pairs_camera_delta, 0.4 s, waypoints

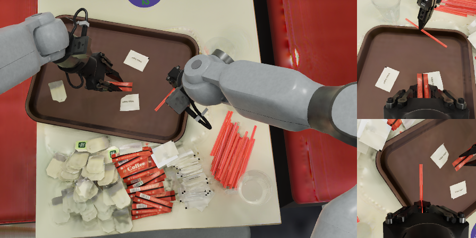R -3 -81 1262, -19 -1 98, -73 -67 -14, 5. L -150 -85 1275, 47 27 84, -7 96 -27, 25. Camera 1260, 0 -27 -96

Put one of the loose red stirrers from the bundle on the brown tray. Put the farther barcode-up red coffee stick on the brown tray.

R: position x=-24 y=-35 z=+28 rotation rx=+2.4 ry=-1.2 rz=+4.2 grip=-5 | L: position x=-24 y=-52 z=+31 rotation rx=+0.0 ry=+0.9 rz=+0.9 grip=-7
